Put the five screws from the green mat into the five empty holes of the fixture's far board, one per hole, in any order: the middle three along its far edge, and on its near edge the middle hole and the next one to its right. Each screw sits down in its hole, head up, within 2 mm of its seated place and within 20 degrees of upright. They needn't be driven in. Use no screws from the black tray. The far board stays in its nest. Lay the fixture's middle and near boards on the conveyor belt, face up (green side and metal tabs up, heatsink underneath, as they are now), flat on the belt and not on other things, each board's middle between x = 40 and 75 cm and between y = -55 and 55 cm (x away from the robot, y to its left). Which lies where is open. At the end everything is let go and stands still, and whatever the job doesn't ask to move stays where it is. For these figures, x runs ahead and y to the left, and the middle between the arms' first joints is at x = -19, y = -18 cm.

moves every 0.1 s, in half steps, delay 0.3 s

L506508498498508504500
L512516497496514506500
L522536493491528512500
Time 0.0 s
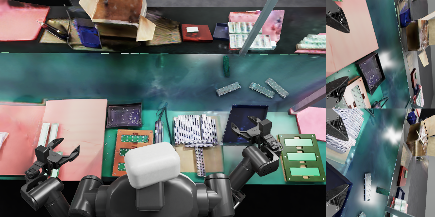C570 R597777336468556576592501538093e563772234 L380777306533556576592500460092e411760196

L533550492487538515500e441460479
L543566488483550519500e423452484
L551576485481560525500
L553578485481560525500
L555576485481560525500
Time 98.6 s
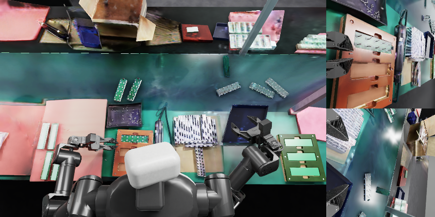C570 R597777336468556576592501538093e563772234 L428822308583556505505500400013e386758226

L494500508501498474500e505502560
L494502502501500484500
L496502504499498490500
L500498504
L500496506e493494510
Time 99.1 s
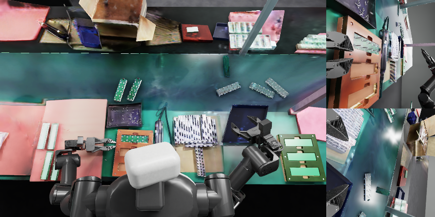C570 R597777336468556576592501538093e563772234 L426822308596528506507500400013e390762239

L500496504e492494508
hold
L498498502
hold
hold
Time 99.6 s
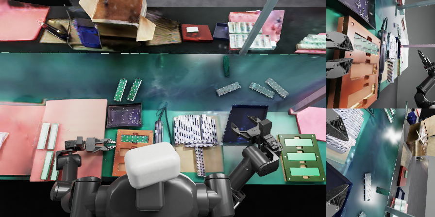C570 R597777336468556576592501538093e563772234 L426822309597524507507499400013e391762242

hold
hold
hold
hold
L502500500
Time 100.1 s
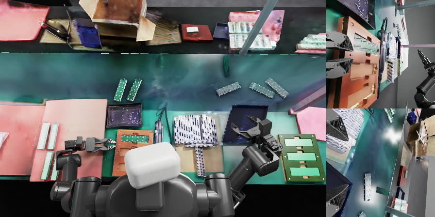C570 R597777336468556576592501538093e563772234 L426822309597524507507500400013e391762242

L504502500500502500500
L510506499
L514510499500504500500
L516510499e493492520
L514508501e489490517
L509514490
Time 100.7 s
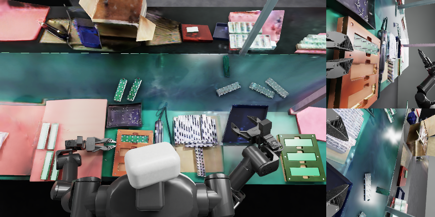C570 R597777336468556576592501538093e563772234 L426823309597525506506500400013e391762243

L508510494
L506504500
L506504500e495494512
L504502500500502500487e495494512
L500506494500504502487
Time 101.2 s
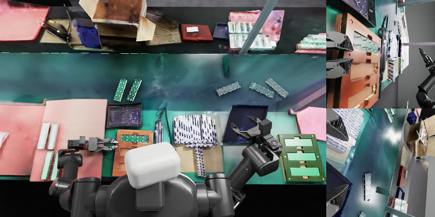C570 R597777336468556576592501538093e563772234 L429824309597525505505500400013e390761245

L500502498500500500493
hold
hold
hold
hold
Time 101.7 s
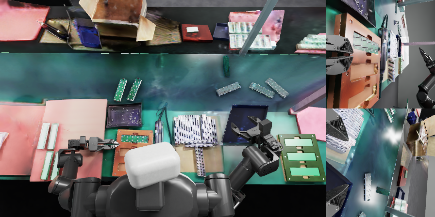C570 R597777336468556576592501538093e563772234 L429825309597524505505500400003e389761246

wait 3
L500498498
L500494498
L502484500500502504498
L502476504502502506498
L504466502503504514498
L508464500503504520498e430442458
L514462499504506528498e424426466
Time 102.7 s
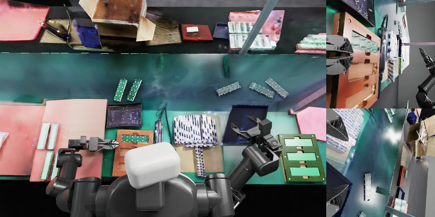C570 R597777336468556576592501538093e563772234 L430823309597526504505500400003e386759243

L522468495502508534498
L530470498504510538498
L532472502504510542498
L536476502504510542498
L538478504506510544498
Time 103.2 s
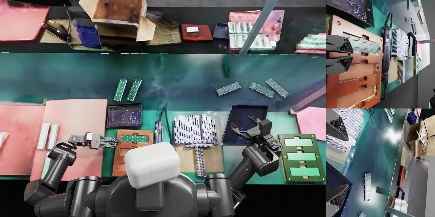C570 R597777336468556576592501538093e563772234 L433817310587549503502501400003e371744235

L540480504506510542498
L542478506506510540498
L542482508506508540498
L547484511506508538498
L550488509504510536498
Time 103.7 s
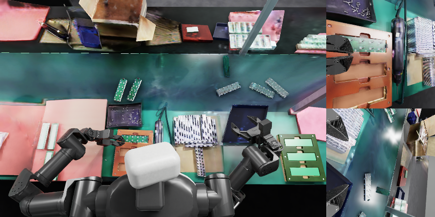C570 R597777336468556576592501538093e563772234 L440815310559580499495502400003e364733240

L550490507504510534498
L548496505504510534498
L544500502502510534498
L536508502502508530498
L528514506502506528498
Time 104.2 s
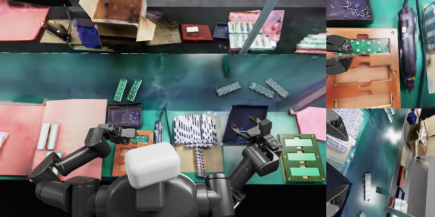C570 R597777336468556576592501538093e563772234 L447814312525597499489502401003e374743256

L518520503501504522498
L512520505501504514498
L504518504502502506498
L502516504e505494512
L502512502e501490512
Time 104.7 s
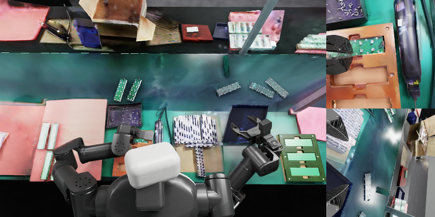C570 R597777336468556576592501538093e563772234 L453818313500600500484500401003e388747275

L500502504
L500498504
L500498504
L500498504
L500498504
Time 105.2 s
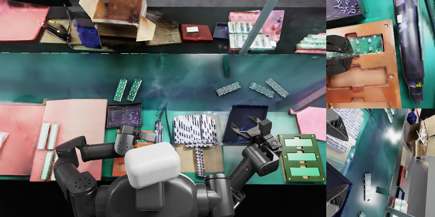C570 R597777336468556576592501538093e563772234 L454821313498600500483500401003e389747277

L500498504
L500498504
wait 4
L500504502
L500510504
L500514500
L502514496
L502510494
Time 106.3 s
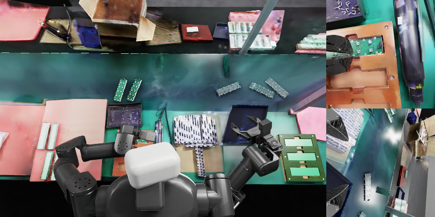C570 R597777336468556576592501538093e563772234 L453821314499600501484501401003e389747277

L502506496
L502504496e504496506
L502504496e504496508
hold
L502500496
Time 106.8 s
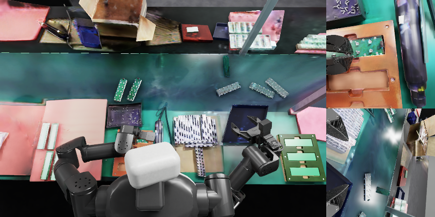C570 R597777336468556576592501538093e563772234 L453824314499600501484500401003e390747276

L502500496
hold
hold
hold
hold
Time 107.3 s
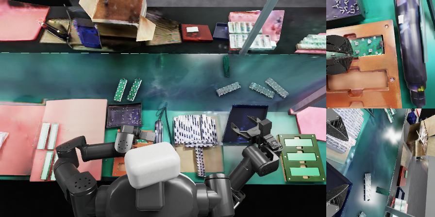C570 R597777336468556576592501538093e563772234 L453824314499600501484500401003e390747277

hold
L502500500
L502502500
hold
L500504500
L500504500
L500504500
L500504500
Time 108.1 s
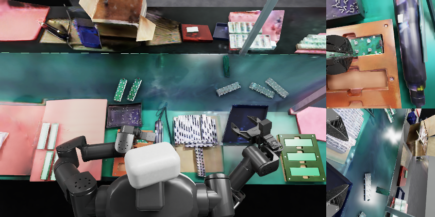C570 R597777336468556576592501538093e563772234 L454824314499600501483500401003e390747277

L500506498
L500506498
L500506498
L500506498
L498506498
L498506498
L498506498
L498506498
L498506498
L498506498
L498506498
L498506498
L498506498
L498506498
L498506498
L498506498
L498506498
L498506498
L500498498
L500492500
L500490500
L502488500
L500496498
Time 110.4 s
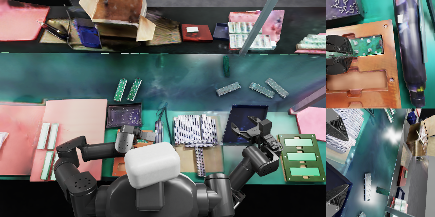C570 R597777336468556576592501538093e563772234 L454824314499600500484500401003e390747277

L500502500
L498506500
L498506498
L498506498
L498504500
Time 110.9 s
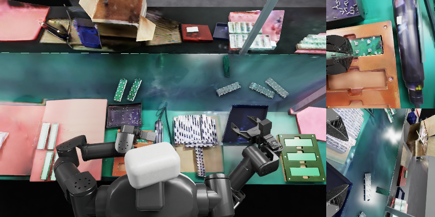C570 R597777336468556576592501538093e563772234 L454823314499600501483501401003e390746278

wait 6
L500502500
L500504500
hold
L500502498
L500502500
L500502500
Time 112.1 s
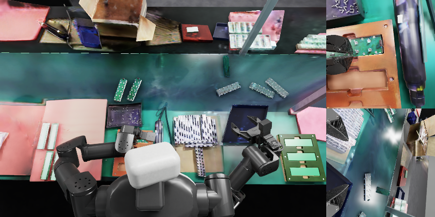C570 R597777336468556576592501538093e563772234 L454824314499600500484500401003e390747277

L500502500
L500504500
hold
hold
hold
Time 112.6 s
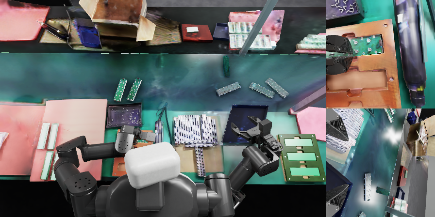C570 R597777336468556576592501538093e563772234 L454824314499600501484500401003e390747277

L502502500
hold
hold
hold
hold
hold
L500502500
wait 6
L500502500
hold
hold
L500502500
L500502500500500500514
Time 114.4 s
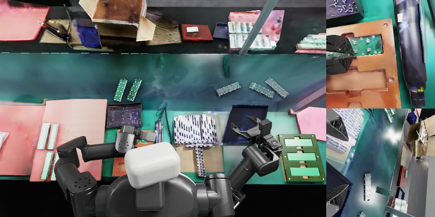C570 R597777336468556576592501538093e563772234 L454825314499600501484500401003e390747277

L500502500500500500505
hold
hold
hold
hold
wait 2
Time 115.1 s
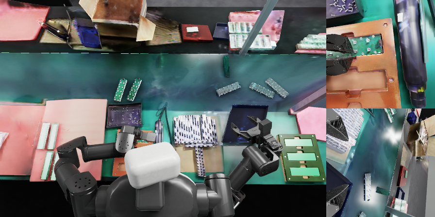C570 R597777336468556576592501538093e563772234 L454825314499600501484500401006e390747277

L500494500
L500490500
L500472502
L498456502
L498458504
L500466504
L498480502
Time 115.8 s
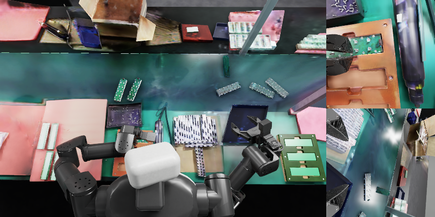C570 R597777336468556576592501538093e563772234 L454822313499600500484499401006e390746278

L498492502
hold
Le500492508
Le500492508
L498496504
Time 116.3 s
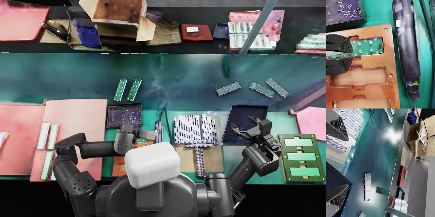C570 R597777336468556576592501538093e563772234 L454817313499600500484500401006e389743280

hold
hold
hold
hold
hold
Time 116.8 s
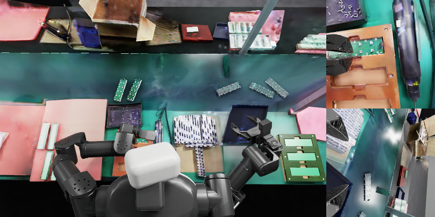C570 R597777336468556576592501538093e563772234 L454817313499600500483500401006e389743281

hold
L486500491500500500508
L473500484500500500508
L446502467498498500506
L426500456
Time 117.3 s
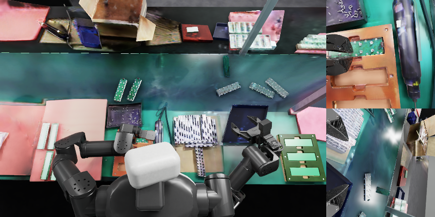C570 R597777336468556576592501538093e563772234 L454816313499600501484501401006e388742280

L403504443498496500500
L391506436
L384510431498496500500
L383512433498494500500
L395518442
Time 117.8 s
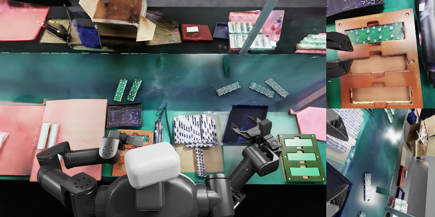C570 R597777336468556576592501538093e563772234 L436817304499600501485501401013e374736266

L407526451
L434532464500498500500
L451536475
L477530489
L490524491
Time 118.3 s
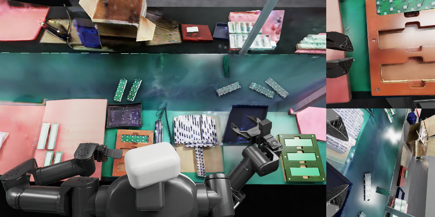C570 R597777336468556576592501538093e563772234 L412822290501600500487500401013e358717246

L500514496
L500506498
hold
hold
L502508500
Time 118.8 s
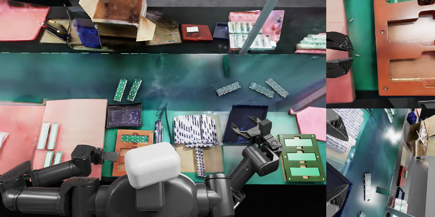C570 R597777336468556576592501538093e563772234 L407827287500600500488500401013e357715244

L502516500
L500524496500504500500
L500530496
L500528496
L502522498
L500514498
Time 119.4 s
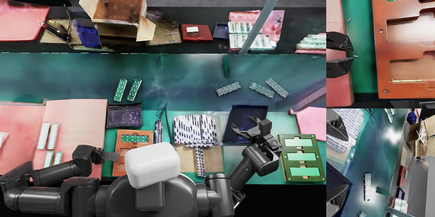C570 R597777336468556576592501538093e563772234 L407830288500600501487501401013e358716244

L500510496
L500506498498502500495
L502504498498502500495
L500502500500500500495
L500502498500500500495
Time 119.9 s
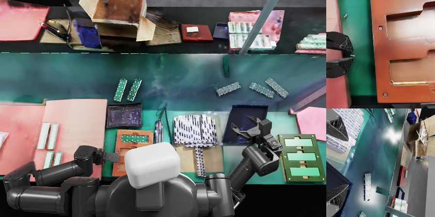C570 R597777336468556576592501538093e563772234 L407834288500600500486500401012e359719244

L500502496500500500495
hold
hold
hold
L500500496498500500507
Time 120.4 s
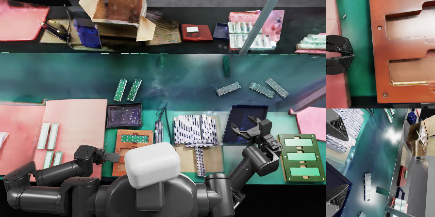C570 R597777336468556576592501538093e563772234 L407834288500600500485500401004e359719244

L500500496
L500502498
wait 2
L500496500
L500492500
L500480500
L500468504
L503454512
L505446514502498500500
L522448531502492494500
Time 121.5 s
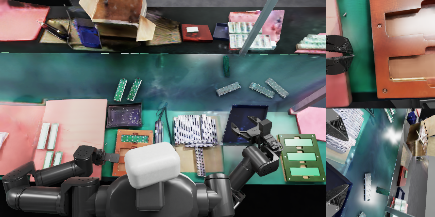C570 R597777336468556576592501538093e563772234 L407832286500600499486499401004e358718244

L536452544502486492500
L554464569505480488500
L574478582505474482500
L569494584505474484500
L564502580505476486500
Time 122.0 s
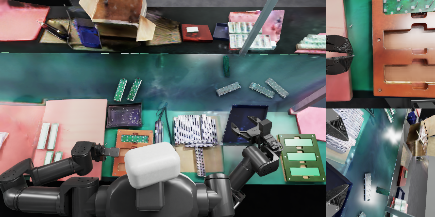C570 R597777336468556576592501538093e563772234 L412822291504600498494498400004e358716246

L549510557503484488500
L534514544502488492500e526546509
L515516525502494496500e516532501
L508516506
L500512504
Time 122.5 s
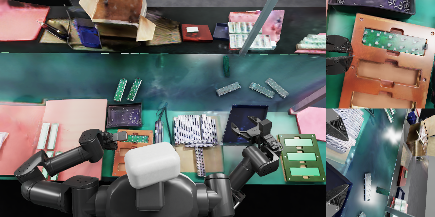C570 R597777336468556576592501538093e563772234 L427822307516599502513500401004e365730254

L502508504
L502504504
L500504502
L500502502500500500514
L500502502500498500511
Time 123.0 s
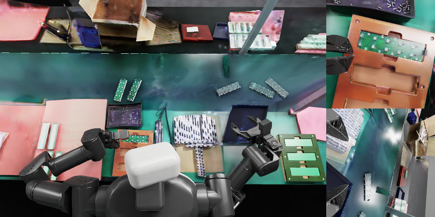C570 R597777336468556576592501538093e563772234 L429826309517599502515500401004e367734254

L500502502500498500507
hold
hold
hold
hold
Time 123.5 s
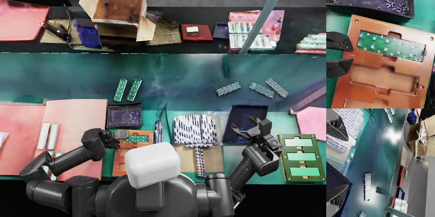C570 R597777336468556576592501538093e563772234 L429826309517598502515500401013e366734254

L498498502
L498496502
L498492502500500496500
L498488502503500490500
L494488506503500484500
L492490504503502478500
L484494507506500472500
L480498505504500470500
L476500505504500470500
L480502505504500468500
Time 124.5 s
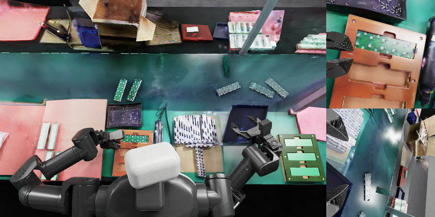C570 R597777336468556576592501538093e563772234 L431824309533594503513499401013e362728248

L478504501504500468500
L480504501504500466500
L482504501504500464500
L484506501502500462500
L486508499502500460500
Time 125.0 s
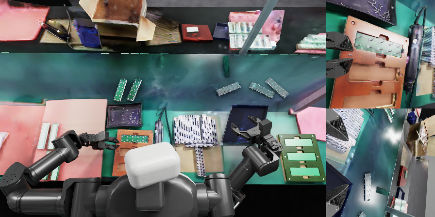C570 R597777336468556576592501538093e563772234 L429822309562578506511499401013e359720243

L486508501504500458500e545600486
L488508501504500460500e558608493
L489504509504498460500
L491502514504498466500
L493502518505496474500
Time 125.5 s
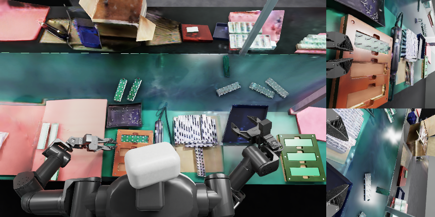C570 R597777336468556576592501538093e563772234 L427822308587549505507499400013e366736241

L495498514505498482500
L497500512503498488500
L497498512502498494500
L500498508
L500496506
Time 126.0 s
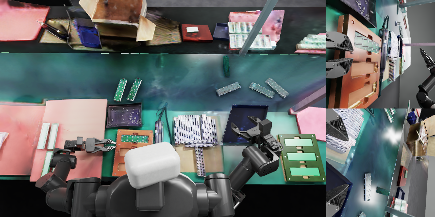C570 R597777336468556576592501538093e563772234 L426822308596526506506499400013e380754245

L500496506
L500496504
L500496504
hold
hold
hold
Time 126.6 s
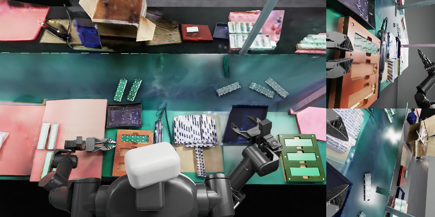C570 R597777336468556576592501538093e563772234 L425822309597524507507500400013e382756247

L502502500500502500500
L504502500500506500500
L510508501500510500500
L514510501500512500500
L514510503500508500500
L512510503500506500500
L510510499
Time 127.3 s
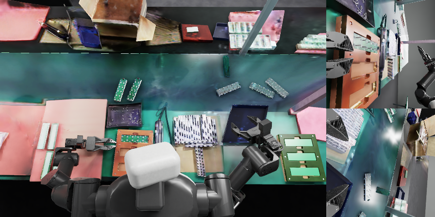C570 R597777336468556576592501538093e563772234 L426823309597524501501500400013e385757250

L510508501
L506506496
L504506498
L502504496498500500487
L502504498498500500487e494494506
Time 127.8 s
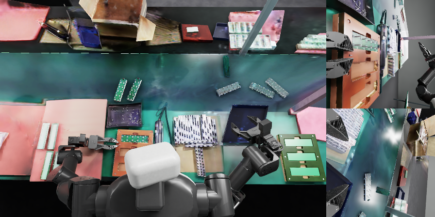C570 R597777336468556576592501538093e563772234 L429824309597524498498501400013e389758255

L502502496500500500493e494494506
L499508490
L498502496
hold
hold
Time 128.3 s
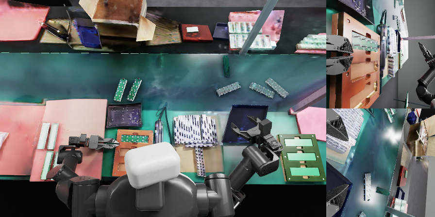C570 R597777336468556576592501538093e563772234 L429824309597524498497501400004e388758256

hold
hold
hold
L500498498
L500494498
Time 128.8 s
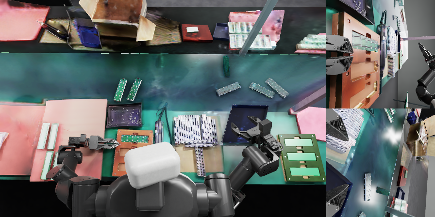C570 R597777336468556576592501538093e563772234 L429825309597524498498501400004e388758255

L502484500500502504497
L504476504502502506497
L510466505503504510497
L516464503503504516497
L522460505507508524497
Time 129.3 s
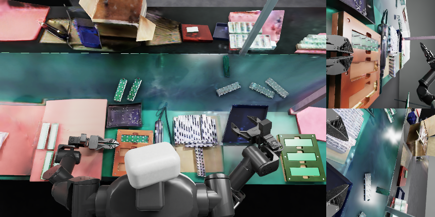C570 R597777336468556576592501538093e563772234 L429823309596526498498500400004e383754253

L528462506508510531497
L538464510508510535497
L543468512510510539497
L549468517512512539497
L553472517510512539497
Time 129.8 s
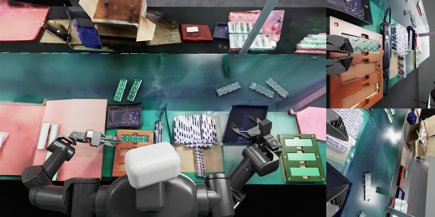C570 R597777336468556576592501538093e563772234 L433818311587549495494502400004e368738248

L553474519510510539497
L555474519510510537497
L557478517510510537497
L561482517510512537497
L565484518510512537497
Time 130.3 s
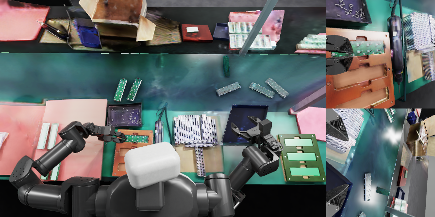C570 R597777336468556576592501538093e563772234 L442815315560579493485503401004e364728252

L567486518510512539497
L569492514510514541497
L567498512510514541497e600532604
L556506507506512536497e595514593
L544514506504510530497
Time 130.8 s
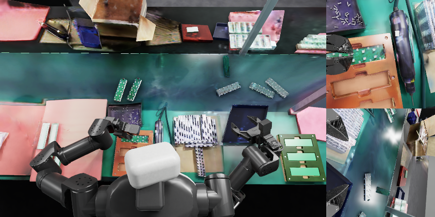C570 R597777336468556576592501538093e563772234 L452814320523597497476503403004e376738267

L526518509505508522498
L518522505503506514498
L508520502502502508498
L506516500e511492513
L504508500e503488510
